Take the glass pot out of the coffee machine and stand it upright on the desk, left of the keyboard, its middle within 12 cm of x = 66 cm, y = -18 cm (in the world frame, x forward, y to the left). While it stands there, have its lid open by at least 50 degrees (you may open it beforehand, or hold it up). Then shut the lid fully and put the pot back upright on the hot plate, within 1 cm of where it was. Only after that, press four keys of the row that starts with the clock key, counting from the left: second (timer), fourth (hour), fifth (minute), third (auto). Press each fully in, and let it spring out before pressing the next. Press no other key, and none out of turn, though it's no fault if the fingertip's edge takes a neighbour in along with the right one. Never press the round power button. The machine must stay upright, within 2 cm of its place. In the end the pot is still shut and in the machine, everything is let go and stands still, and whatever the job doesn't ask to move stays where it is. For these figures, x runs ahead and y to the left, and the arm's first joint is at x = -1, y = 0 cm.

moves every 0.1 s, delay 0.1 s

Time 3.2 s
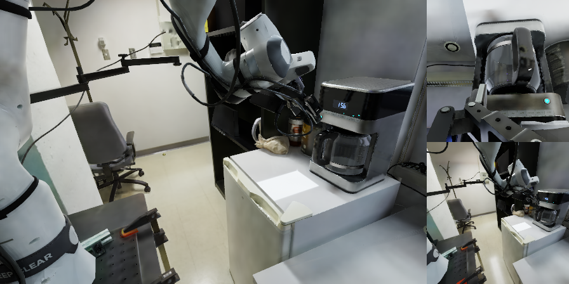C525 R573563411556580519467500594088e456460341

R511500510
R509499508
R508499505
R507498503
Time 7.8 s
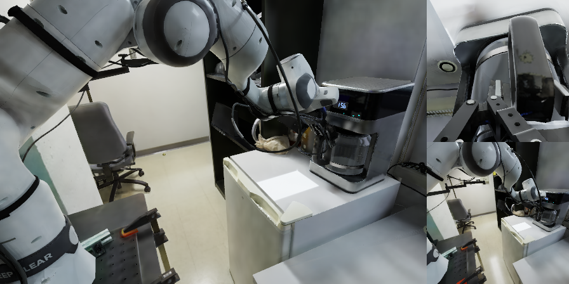C525 R599593425549586509482500598055e479495355

hold
hold
R501500499500500500460
R500500499500500500460
R500500500500500500460
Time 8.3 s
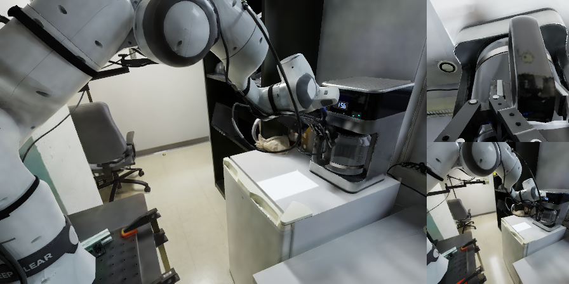C525 R599593425549587509482500598047e479495355

R500500500500500500460
R500500500500500500468
R500500500500500500469
R500500500500500500469
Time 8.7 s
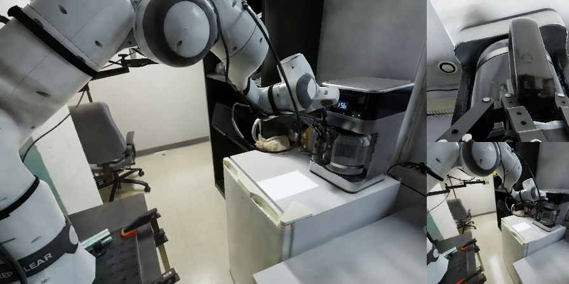C525 R599593425549587509482500598031e479495355

R501500500500500500469
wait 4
R500493500
R500487500
R498487499
R496488498
R486489494
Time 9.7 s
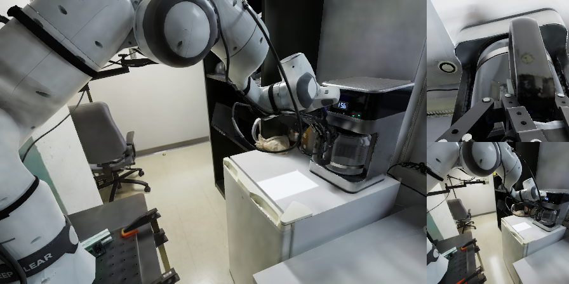C525 R599592424549587509482500598031e479495355

R477490490
R464490483
R453490478
R455491478
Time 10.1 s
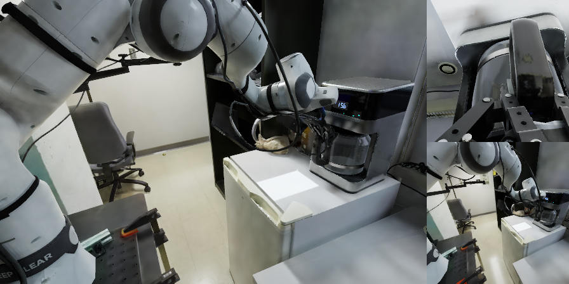C525 R596592424549587510481500598031e478492354

R449492475
R445492472
R445491471
R442490469
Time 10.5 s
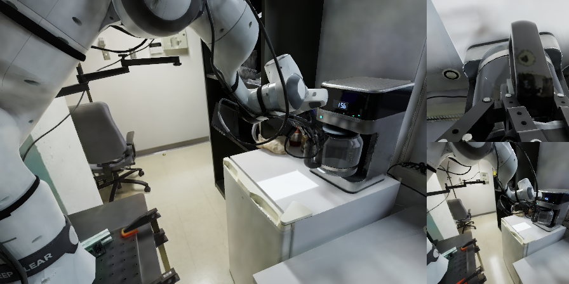C525 R586592420549587509481500598031e473483353

R440489469
R439488469
R439486469
R438484469500501499490
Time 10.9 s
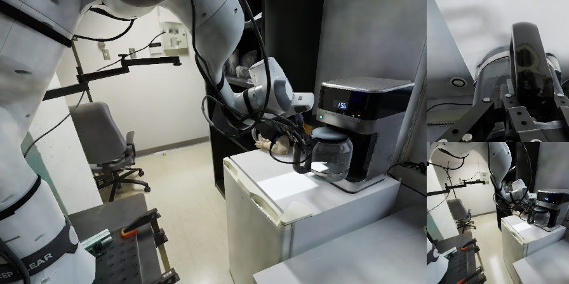C525 R573593413549587508481501598031e466474353

R442483471
R451477472494500495490
R461471472488500492490
R473466475483500489490
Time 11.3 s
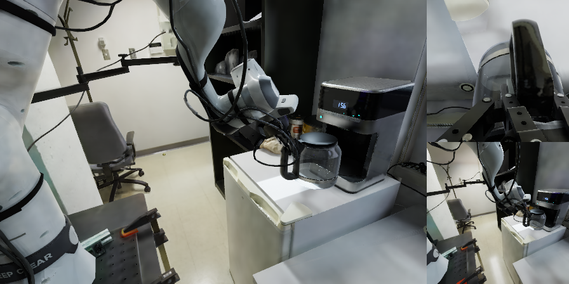C525 R561593406550586503480508598031e458467354

R482461478481500488490
R489459480480500487490
R493460480480500487490
R496461479480501486490
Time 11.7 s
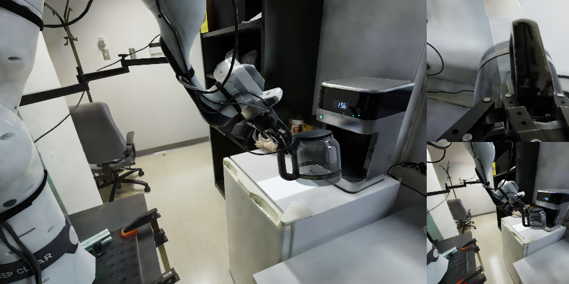C525 R557587401559580485480532593031e449463357

R497462479480501486490
R499463480479501485490
R500462481479501484490
R502462482479501484490
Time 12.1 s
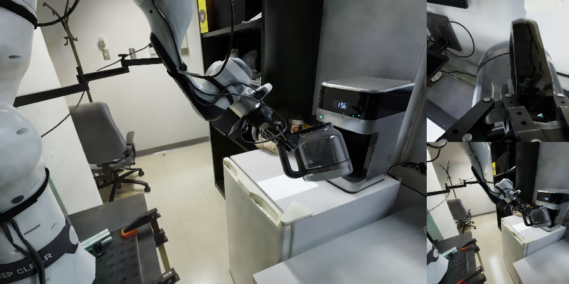C525 R556580396566567467485555582031e444462360

R504462483480501483490
R507463483479501483490
R509465483479501483490
R510467483478501482490
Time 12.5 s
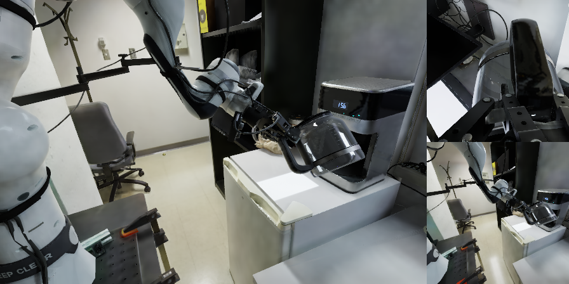C525 R556573390573550453493574567031e441462363

R510467484478501482490
R510467484478502482490
R510466485478502482490
R511465485477502482490
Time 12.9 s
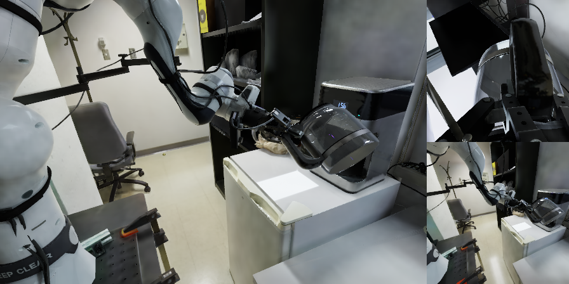C525 R557567384576528441505587548031e440466369

R512465486477502482490
R512465485476502482490
R512465486476502482490
R512464486475502482490
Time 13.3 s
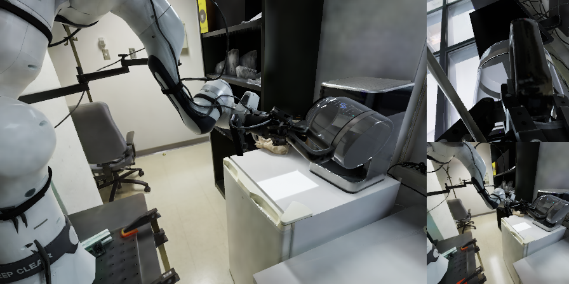C525 R558561379575504434519595527031e440472375

R511464486475503482490
R511464487475503482490
R511463488475503482490
R510463488475503481490
